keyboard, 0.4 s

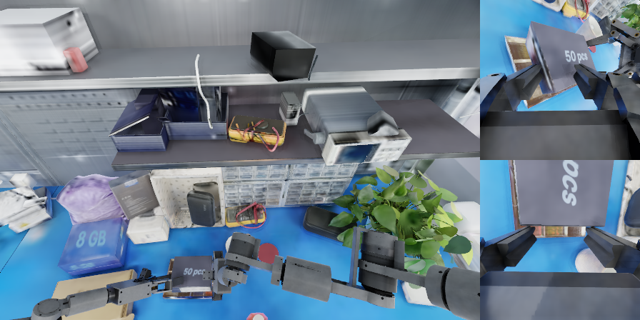R -95 872 307, -23 91 33, -2 -35 94, 73. L -232 844 281, 63 66 41, 77 -56 -30, 51. Base. Camera 926, 0 70 72, 100 1 0

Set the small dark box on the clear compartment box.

R> d2 r3 s1 q1 j1 L> a4 f1 w7 l1 x1 B 0 0 -0.1
